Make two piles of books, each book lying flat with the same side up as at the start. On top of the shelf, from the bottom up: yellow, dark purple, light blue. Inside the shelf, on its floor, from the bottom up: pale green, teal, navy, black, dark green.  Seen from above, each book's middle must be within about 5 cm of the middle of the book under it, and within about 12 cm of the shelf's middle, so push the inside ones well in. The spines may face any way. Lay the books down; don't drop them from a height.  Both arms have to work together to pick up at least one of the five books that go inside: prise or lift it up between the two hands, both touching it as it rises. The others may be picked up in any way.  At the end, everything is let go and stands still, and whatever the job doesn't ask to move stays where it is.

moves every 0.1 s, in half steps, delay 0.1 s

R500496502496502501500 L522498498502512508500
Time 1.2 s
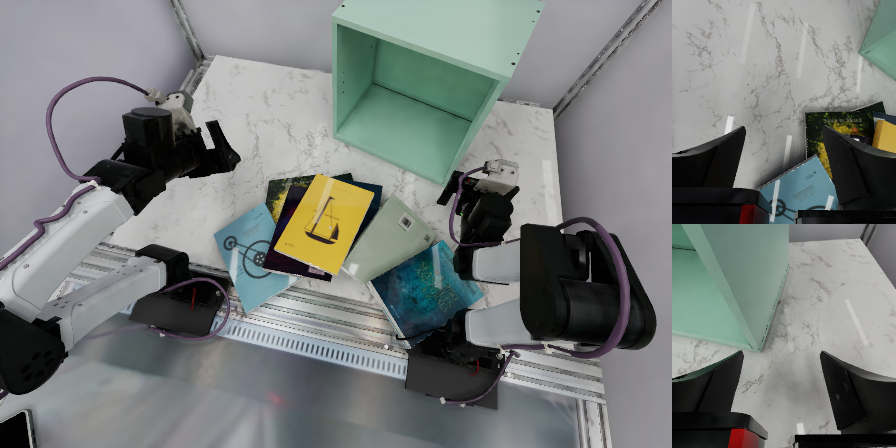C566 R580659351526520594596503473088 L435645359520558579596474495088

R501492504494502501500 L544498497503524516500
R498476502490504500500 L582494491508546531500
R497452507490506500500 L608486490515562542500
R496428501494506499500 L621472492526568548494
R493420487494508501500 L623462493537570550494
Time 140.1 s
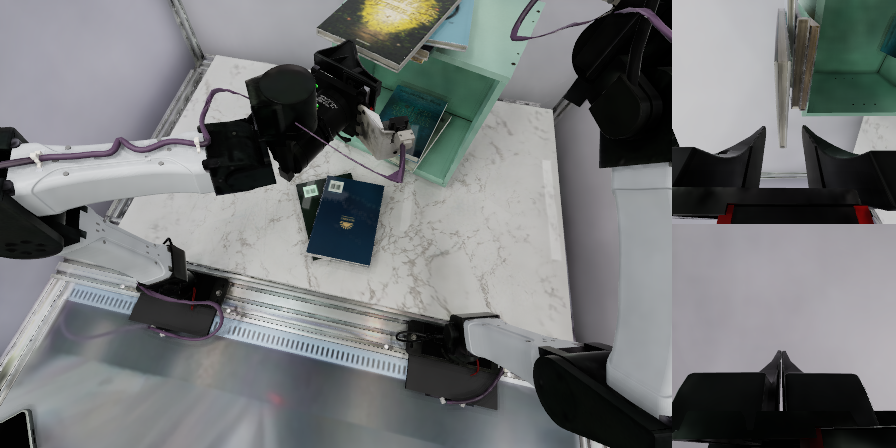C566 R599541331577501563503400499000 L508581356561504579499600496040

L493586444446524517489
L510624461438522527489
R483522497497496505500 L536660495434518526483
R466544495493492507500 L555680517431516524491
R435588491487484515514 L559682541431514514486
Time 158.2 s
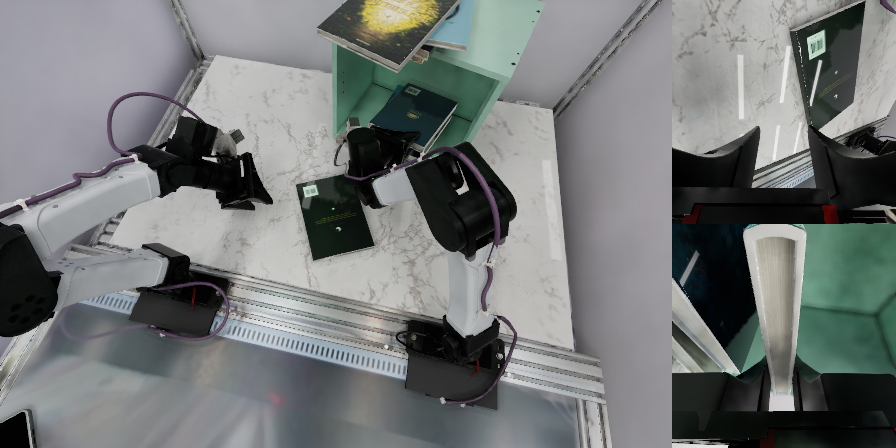C566 R548651380556517581505402517020 L458660338555578529583444496054

R481504526513482512532
R481502526511482512530
R481506524508482511500
R481506524506482509500
R482506524506482509500
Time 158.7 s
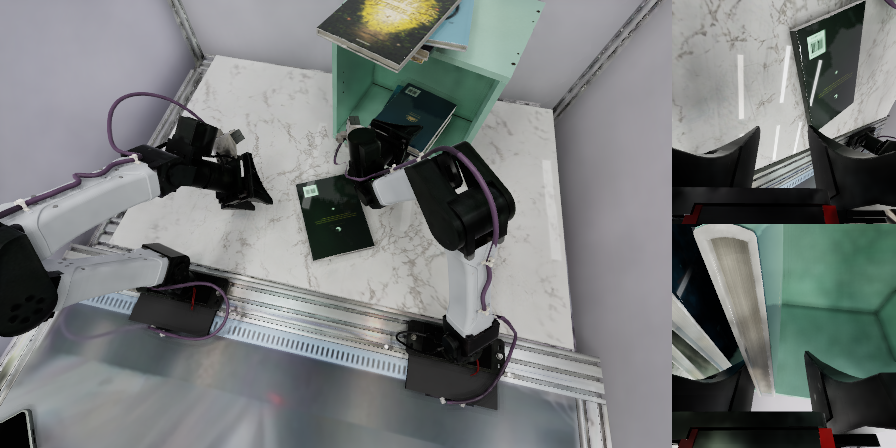C566 R548650381556515582507401514051 L458660338555578529583444496054

R482506522506482509500
R482506520496482511500
R481504516489486515500
R484502513479488517500
R486492511475492519500
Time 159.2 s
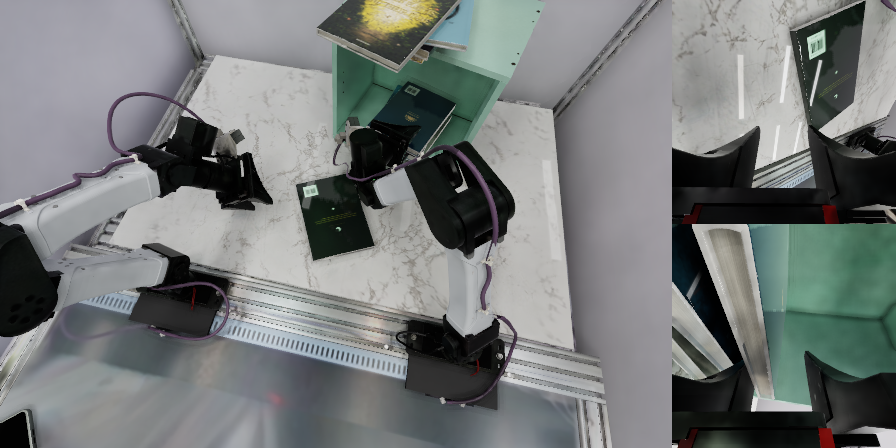C566 R547653382551519584510402516051 L458660338555578529583444496054

R486476509476494521500
R484478503474494522500
R485478499474494522500
R487478495472494522500
R488478490472496522500
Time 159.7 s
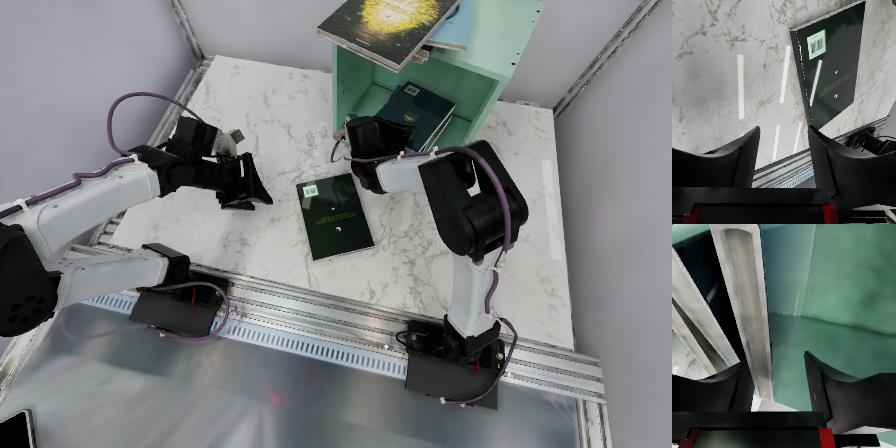C566 R546655383547536581518407531051 L458660338555578529583444496054

R487478486470496523500
R486478482470498523500
R485480478470498521500
R488478480477498517500
R492478481484498511500
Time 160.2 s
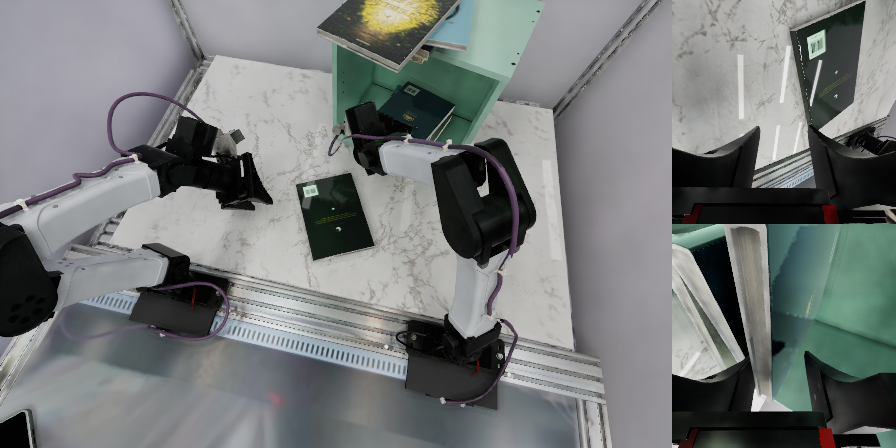C566 R544655383542552574527415545051 L458660338555578529583444496054

R494476483491498508500
R495476487493498507500
R496476489495498505500
R496474489495498505500
R496476491
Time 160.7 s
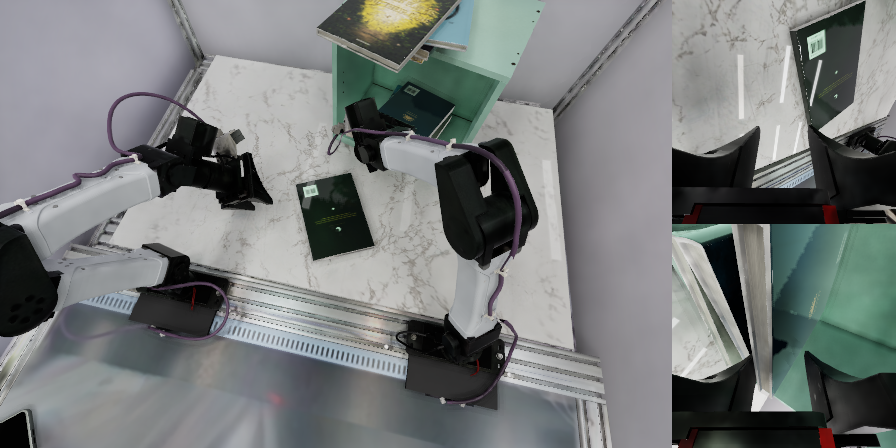C566 R544655381541557571529418549051 L458660338555578529583444496054

R497476495
R498478500
R498484502
R501492504
hold
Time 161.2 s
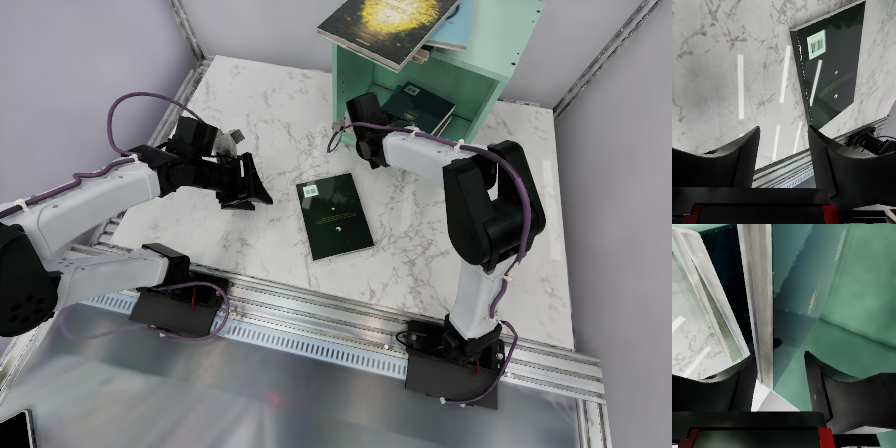C566 R544652380539559571530419551051 L458660338555578529583444496054

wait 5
R495504495496500503500
R491508487489500506500
R491510484487500507500
R492510479487502507500
R491514475489500506500
R490512471491500504500
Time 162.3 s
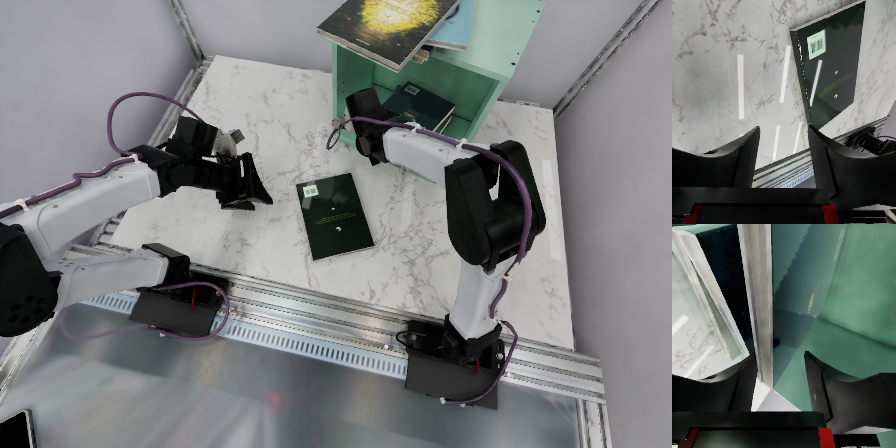C566 R543651380539561569532421552051 L458660338555578529583444496054

R486506472493498504500
R484500471495498503500
R487502474495498503500
R489508478494500501500
R494512481492500502500
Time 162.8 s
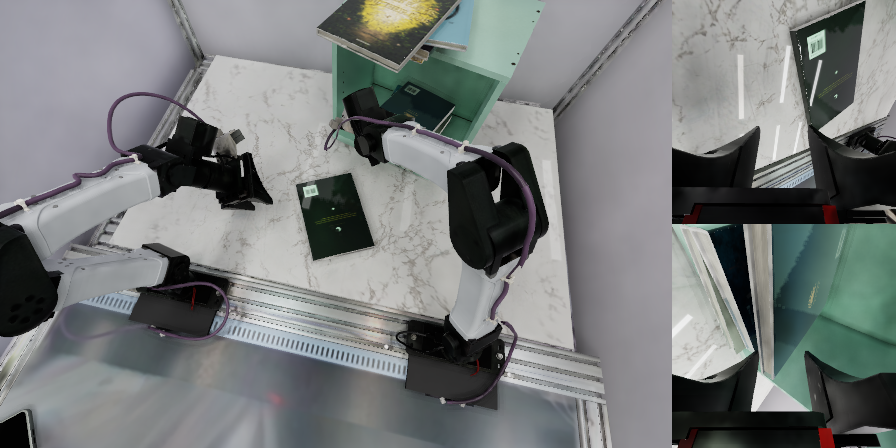C566 R542650378538562569533422553051 L458660338555578529583444496054

R496516482492500500500
R495514485494500499500
R495512487
R495512487
R498510490
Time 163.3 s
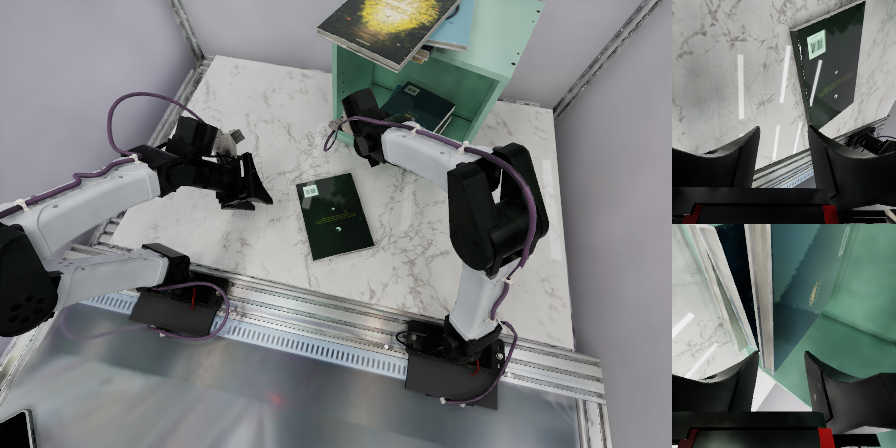C566 R541651376538563568533423554051 L458660338555578529583444496054

R500510492
R503508493
R503510493
R503510493
R503510495
R503510495
R503510495
R503510495
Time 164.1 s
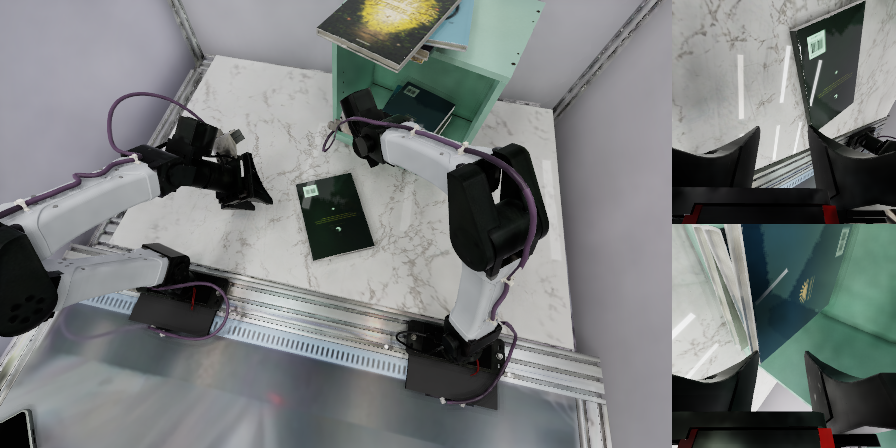C566 R541650376537563568534423554051 L458660338555578529583444496054

R501508496
R502506498
hold
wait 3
R499500494497490507500 L521506481494498499500
R498498488496480511500 L543512463487498498500
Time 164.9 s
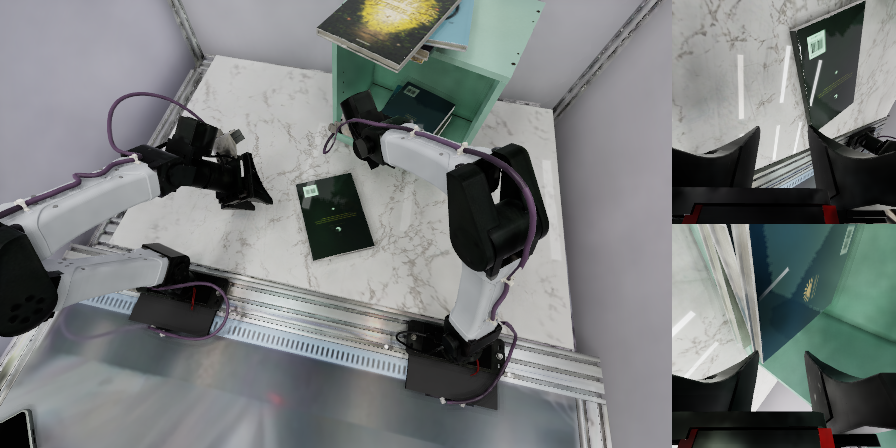C566 R541652375538564567533423555051 L458660338555578529583444496054

R514496467492462522500 L587522425475494497500
R523484454492448532500 L614532401466488495500
R538480445496440540495 L618540396462478495500
R540480445500436541495 L606542409465468497500
R528490449504436538494 L572534455475460497500
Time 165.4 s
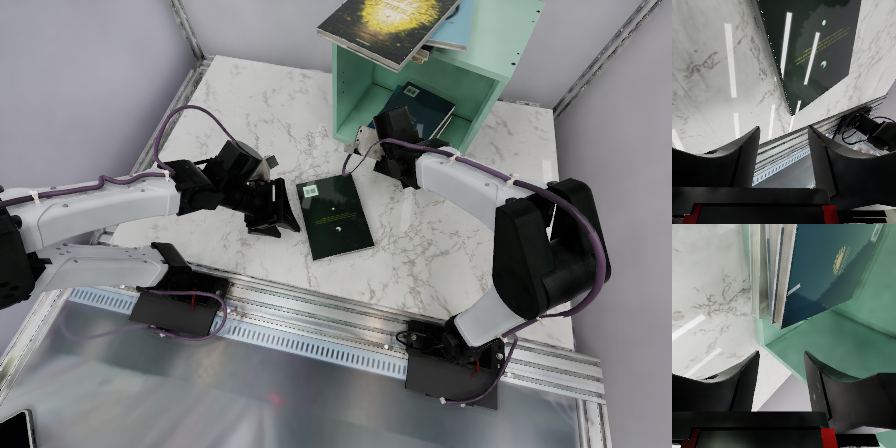C566 R550652362518573566531432566049 L476663319557581511582443499054

R516500450507434533500 L547528488485458497500
R513504446510434531500 L521520514493464497500
R515504442516434529500 L508516517498474498500
R516500438522438526500 L500512510500484500500
R511496436528440525500 L495512507502490502500
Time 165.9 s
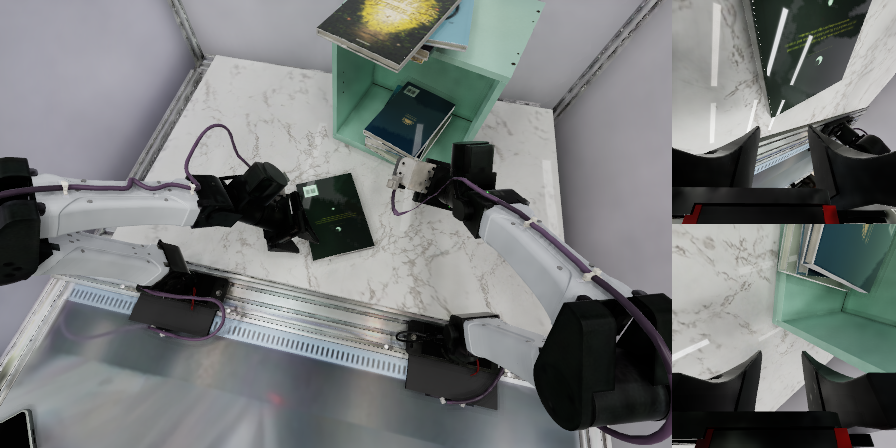C566 R563654346489572568525435572045 L485666315556582512580442518054

R500494443531444522500 L493514504502494502500
R493494448531448520500 L493514504
R483494465528454515500 L492512502
R474494475521460514500 L496506503
R469496488515468511500
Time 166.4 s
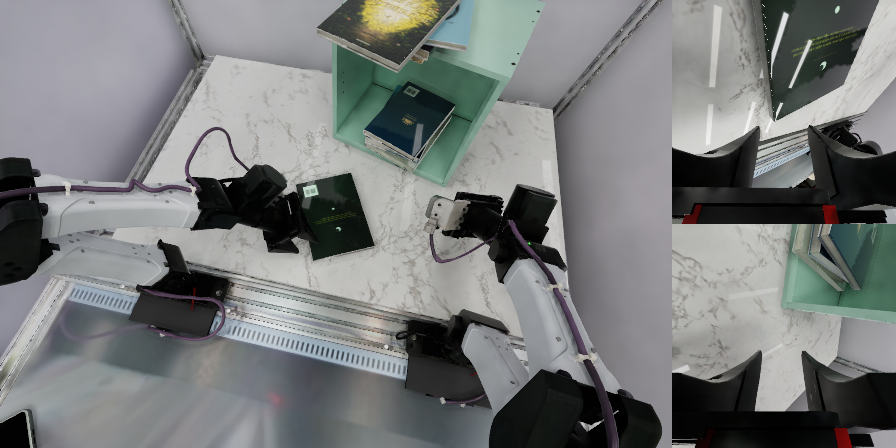C566 R571654334471560575519427566045 L484668315555582514580443520054

R469496496510474510500
R471496500506480509500
R478496501504484507500
R482496502504486507500
R482498502504488507500
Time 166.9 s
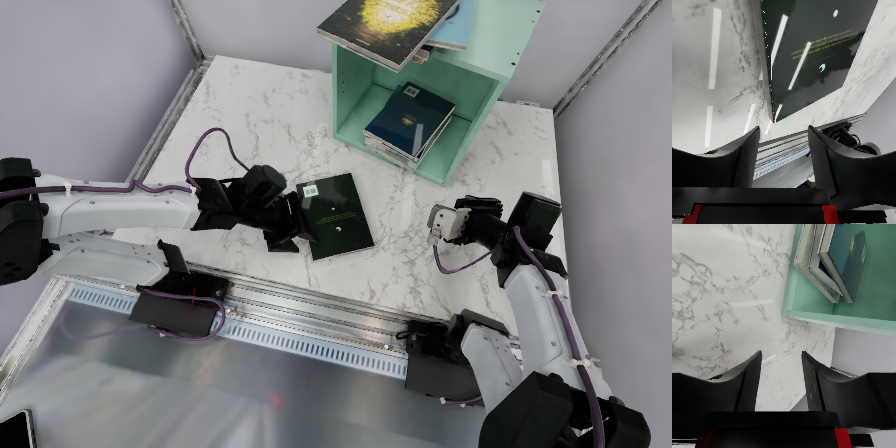C566 R569654332465557574515425565045 L484668316555582515579443520054

R484498501504490507500
R486498501501492506500
R492500502501496504500
hold
hold
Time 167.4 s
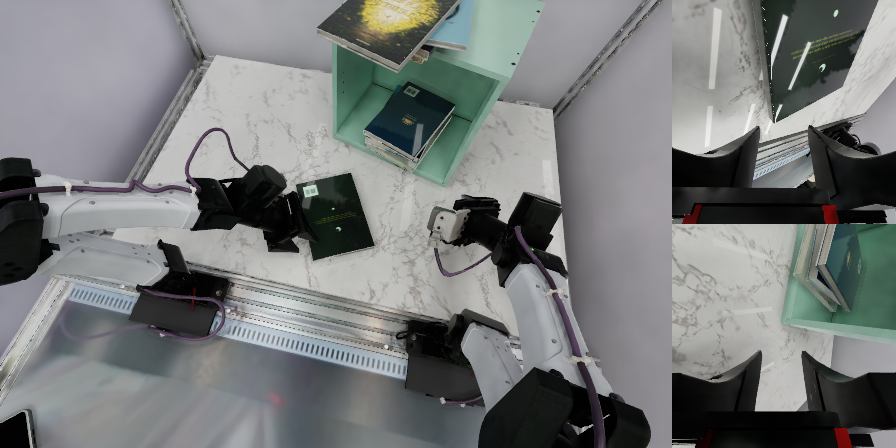C566 R567654332459555573514425564045 L484668316555582515579443520054

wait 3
L506512499
L514524497
L518528500
L522528506
L523516512
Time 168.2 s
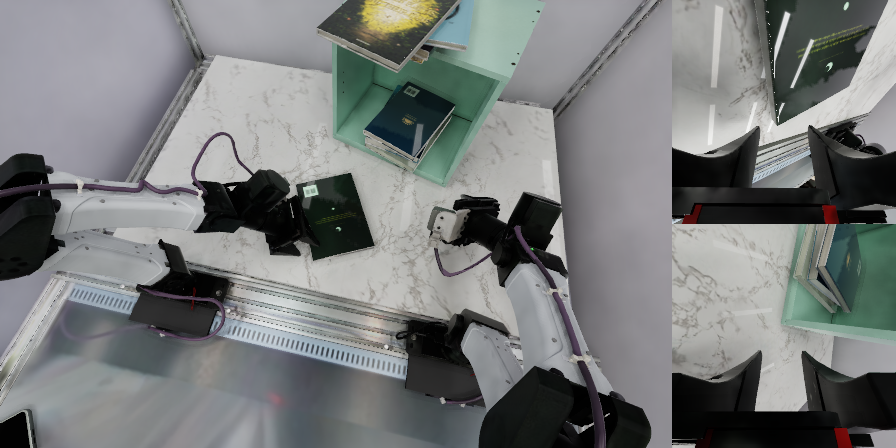C566 R567654332459555573514425564045 L485671314555583513580444519054

L523508514
L534502516502494498500
L545500519502492498500
L560496524502488498500
L572486530503486495500
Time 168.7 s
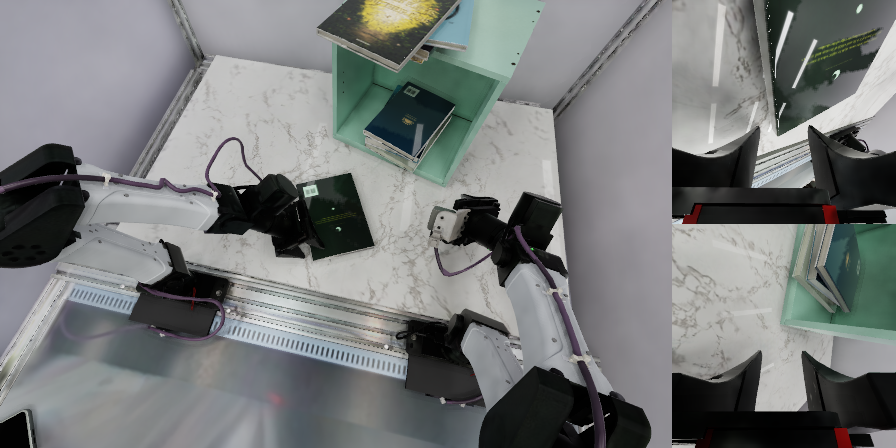C566 R567654333459555573514424564045 L488675314553584513581446520054

L577482535505484493500
L573482538505482493500
L574482542505480493500
L575482546505480493500
L575482548505478493500
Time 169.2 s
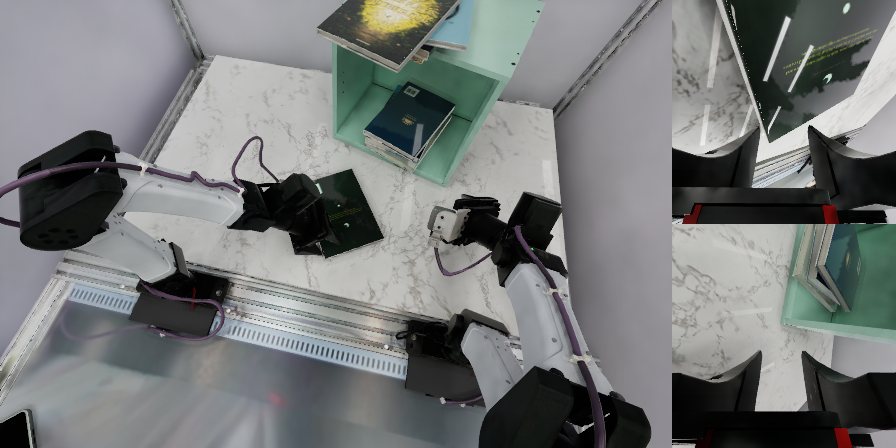C566 R567654333460555573514425564045 L498675317552584516580446525054

L573482548507478493500
L569484549505480493500
L567484549505480493500
L566484554505480495500
L564486554505480495500
